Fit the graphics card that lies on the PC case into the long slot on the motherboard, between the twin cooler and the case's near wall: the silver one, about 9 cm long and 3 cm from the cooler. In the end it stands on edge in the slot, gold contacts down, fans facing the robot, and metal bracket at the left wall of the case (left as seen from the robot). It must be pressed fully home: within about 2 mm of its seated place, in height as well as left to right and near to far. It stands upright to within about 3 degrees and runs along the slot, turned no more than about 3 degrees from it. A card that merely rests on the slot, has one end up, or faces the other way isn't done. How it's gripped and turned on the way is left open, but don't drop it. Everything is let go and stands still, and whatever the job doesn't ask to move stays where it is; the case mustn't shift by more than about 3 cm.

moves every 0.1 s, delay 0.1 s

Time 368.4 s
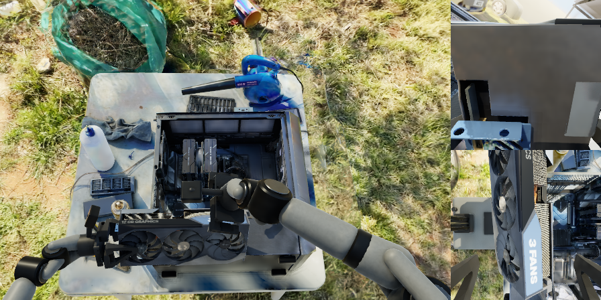C562 R493720325457590499497500600089e577661268 L447754316599505512513452413071e385722225

L500518490516498507490
R496506493500498500500 L499519491516497507490
R492512487500496500500 L498519492517497508490
R487519479499494501500 L498521493516497507490
R485523478499493502500 L498521495514496507490
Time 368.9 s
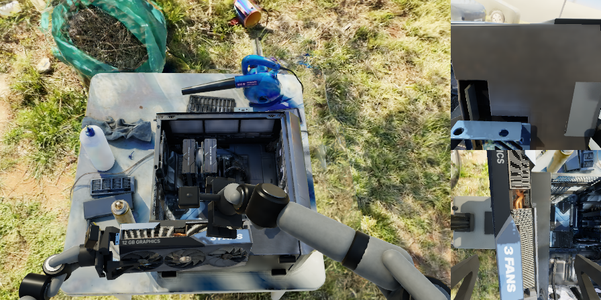C562 R491724321457590497493499600089e577662268 L449755310599505511511484402071e389727217

R488518483499495501500 L497520499509495506490
R490516490500497501500 L497519501505495505490
R490516494501497501500 L497518503504495505490
R490518491499497500500 L496518503504495505490
R491514492e495501505 L496518504503495504490
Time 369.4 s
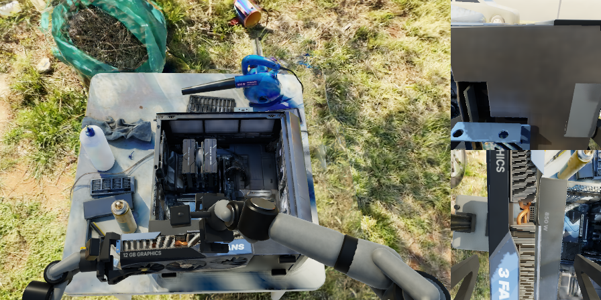C562 R486733315456590494486500599089e577666271 L449756307599506510510498401071e391730214

R494509495e496497502 L496517504501494504490
R496506499 L495516506500494504490e504505496
R497504502 L496515506499495504490e504504496
R496507500 L496514507499495504490
R497509500 L496513507499495505490
